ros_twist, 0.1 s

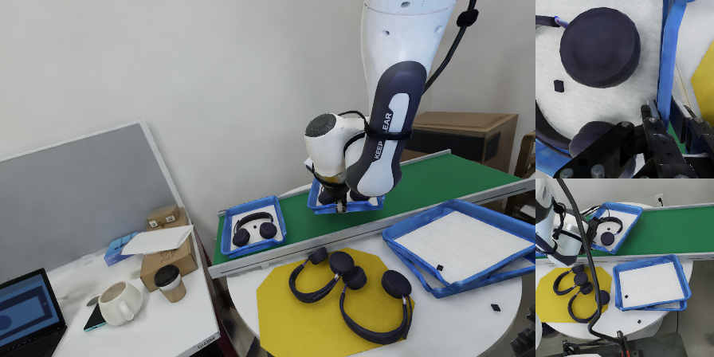R 625 -2 168, 33 -27 -90, -76 49 -43, 18. Camera 58 315 599, 90 -17 -40, -28 -93 -24

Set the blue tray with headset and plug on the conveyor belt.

twist: {linear: {x: 0.068, y: 0.049, z: -0.027}, angular: {x: 0.00, y: -0.02, z: 0.68}}
gripper: {position: 0.000}
